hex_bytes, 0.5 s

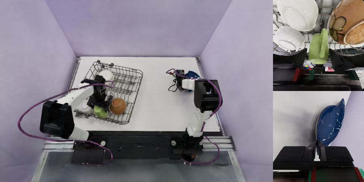R 400 834 538, 47 72 51, 73 -65 23, 10. L -248 780 323, -2 100 2, 97 2 -25, 91. Camera 857, 0 86 51, 100 0 0

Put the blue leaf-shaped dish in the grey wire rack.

80C8217DE8058067FAFFF7DE7804B1803800801000
